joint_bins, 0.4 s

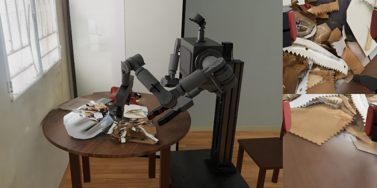R joints -81 97 -26 -102 -60 96 83, 290 28 49, 84 42 -34, 42 -90 -8, 106. L joints -143 -92 132 -80 -57 91 -31, 499 22 124, 2 -58 -82, -46 -73 50, 106. Camera 561 1777 880, -10 -93 -34, -99 10 0

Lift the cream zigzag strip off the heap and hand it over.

126 126 130 130 126 124 129 254 128 128 128 128 128 128 128 255
